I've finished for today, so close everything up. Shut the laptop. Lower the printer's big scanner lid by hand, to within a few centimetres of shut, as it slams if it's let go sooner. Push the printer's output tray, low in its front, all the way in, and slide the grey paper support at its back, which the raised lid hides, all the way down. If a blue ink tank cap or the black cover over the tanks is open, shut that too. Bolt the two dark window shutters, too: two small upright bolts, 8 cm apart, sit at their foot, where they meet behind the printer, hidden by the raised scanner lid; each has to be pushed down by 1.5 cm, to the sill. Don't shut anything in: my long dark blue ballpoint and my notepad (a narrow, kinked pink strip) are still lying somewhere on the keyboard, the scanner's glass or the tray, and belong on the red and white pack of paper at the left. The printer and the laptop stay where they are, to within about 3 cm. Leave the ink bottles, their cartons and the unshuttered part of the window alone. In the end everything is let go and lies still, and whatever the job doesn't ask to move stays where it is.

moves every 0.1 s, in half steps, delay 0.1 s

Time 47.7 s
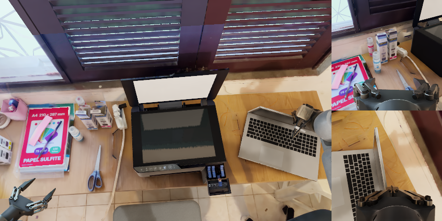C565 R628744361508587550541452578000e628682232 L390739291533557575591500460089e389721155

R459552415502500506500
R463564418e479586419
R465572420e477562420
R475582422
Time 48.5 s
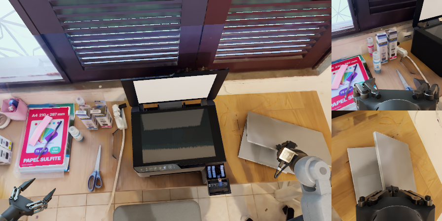C565 R617769334506586551542451577000e620713205 L390739291533557575591500460089e389721155

R488580465
R491566477
R493562482
R499554486
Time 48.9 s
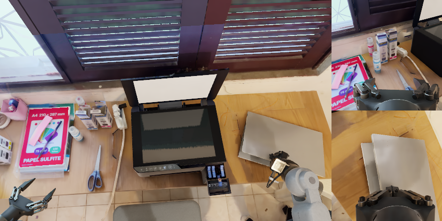C565 R615785329505586551542452577000e616717198 L390739291533557575591500460089e389721155

R499548488
R501532492
R500522494
R502510496
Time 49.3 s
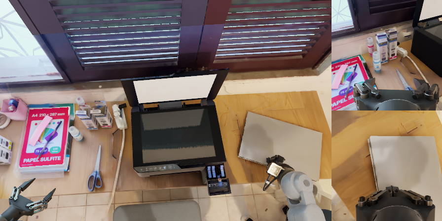C565 R614791327505586550542452577000e615719197 L390739291533557575591500460089e389721155

R502506498
R504502498
R504502498
R504502498
R504502498
hold
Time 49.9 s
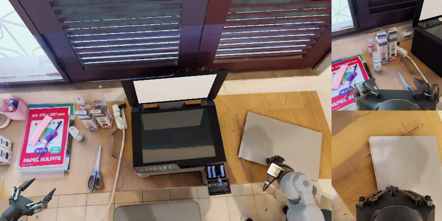C565 R615792327505586550542453577000e615719197 L390739291533557575591500460089e389721155

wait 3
R500498500
R500498498
R500502498
R498506500
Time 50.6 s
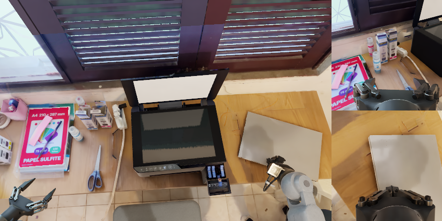C565 R615792327505586550542453577000e615719197 L390739291533557575591500460089e389721155

R498508500
R500508502e492514498
R500506502e490516497
R498506502
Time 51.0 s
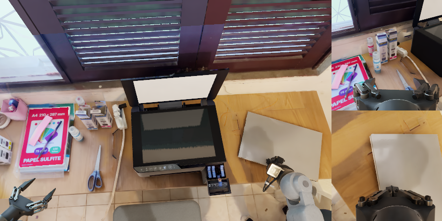C565 R615793327505586550542453577000e614720197 L390739291533557575591500460089e389721155

R498506502
hold
hold
hold
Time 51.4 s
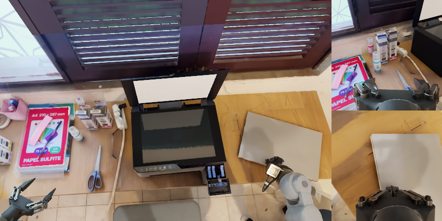C565 R615794327505586550542453577000e613721196 L390739291533557575591500460089e389721155

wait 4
R494478494
R487454485
R471416476
R462394468
R448392463502492502500
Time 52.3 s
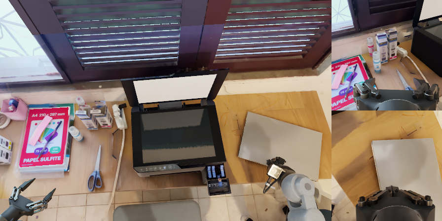C565 R611780322505587549543453577000e613719193 L390739291533557575591500460089e389721155

R439402458504486504500
R425422449503478508500
R413438444503472512500
R404454436503468516500
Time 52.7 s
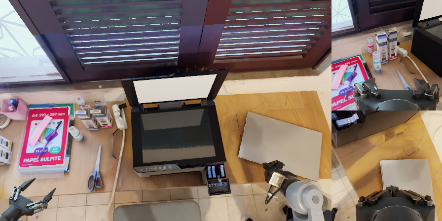C565 R595764313492586551533454583000e610717184 L390739291533557575591500460089e389721155

R398462433505464516500e474476436
R396468431505462518500e480460437
R398474425501460516500
R404478432501464514500
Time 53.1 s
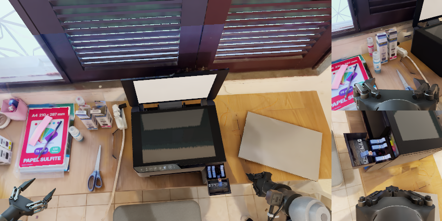C565 R573757300466581548514454588000e605713174 L390739291533557575591500460089e389721155

R406478440503466514500e492458463
R429502457501478510500e504444470
R454532469496488504500
R463542482496494502500
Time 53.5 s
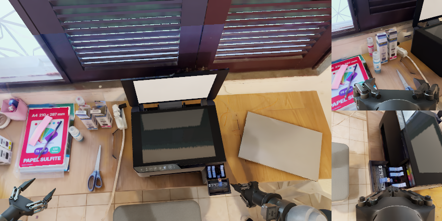C565 R559756292453578543503453588000e603708169 L390739291533557575591500460089e389721155

R468540492
R476528495e504486496
R482518495e504486496
R490510493
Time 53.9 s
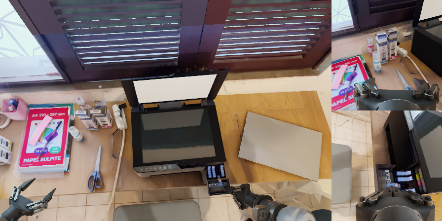C565 R555762291453578542503454589000e603707168 L390739291533557575591500460089e389721155

R494504496
hold
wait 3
R500500498
hold
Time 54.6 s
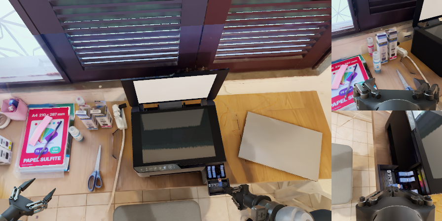C565 R555763291453578541503454589000e603706168 L390739291533557575591500460089e389721155

R502504500
R500508500
R500510500
R500508500
